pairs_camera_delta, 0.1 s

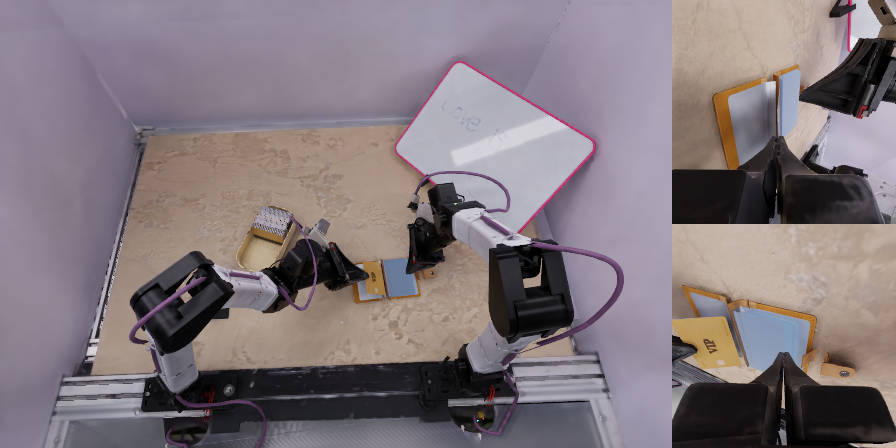R 182 107 968, -37 37 85, 93 9 36, 0. L 63 119 942, 78 -16 60, 48 -46 -75, 1. Camera 938, -2 -47 -88

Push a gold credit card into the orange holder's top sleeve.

R: position x=+0 y=+3 z=+1 rotation rx=-0.3 ry=-0.3 rz=-0.9 | L: position x=+6 y=-7 z=-5 rotation rx=+0.8 ry=+1.3 rz=-1.3 grip=-1
